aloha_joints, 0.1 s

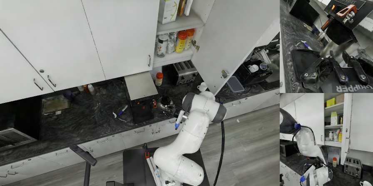R joints -31 51 -6 -120 85 87 -33, 493 -43 254, 49 87 -3, 67 -35 65, 33. Camera -89 198 1412, 55 -4 -84, -7 -100 0
[-0.548, 0.897, -0.098, -2.088, 1.488, 1.512, -0.582, 0.37]

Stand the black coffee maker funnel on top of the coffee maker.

[-0.448, 0.848, -0.097, -2.034, 1.320, 1.503, -0.184, 0.37]
